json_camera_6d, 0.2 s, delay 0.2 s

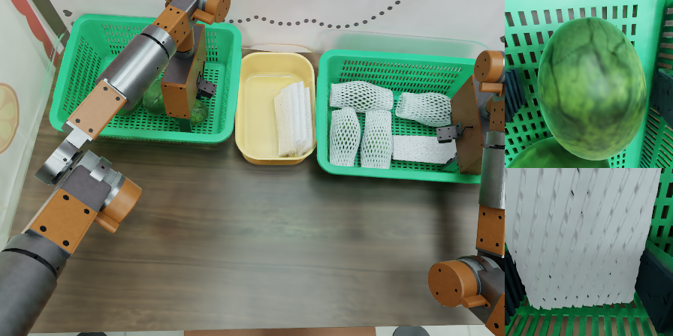R 405 -33 868, -2 38 92, 6 -92 38, 55. L -129 -122 876, -5 51 86, -14 85 -51, 82. Camera 823, 2 -34 -94
{"right": {"position": [0.405, -0.033, 0.868], "rotation": [-0.998, -0.067, 0.006, 0.064, -0.922, 0.381], "gripper": 0.055}, "left": {"position": [-0.129, -0.122, 0.876], "rotation": [0.988, 0.149, -0.032, -0.144, 0.845, -0.515], "gripper": 0.082}}

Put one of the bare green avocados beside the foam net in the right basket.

{"right": {"position": [0.405, -0.033, 0.868], "rotation": [-0.998, -0.067, 0.009, 0.065, -0.922, 0.381], "gripper": 0.053}, "left": {"position": [-0.129, -0.120, 0.878], "rotation": [0.988, 0.148, -0.033, -0.143, 0.842, -0.521], "gripper": 0.082}}
